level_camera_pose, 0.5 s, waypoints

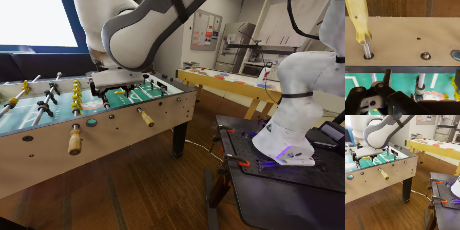R -233 213 432, -21 93 31, -82 1 -57, 88. Camera 415, 3 55 84, 100 -5 0
R442553358479593531418501443088

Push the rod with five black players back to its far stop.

done
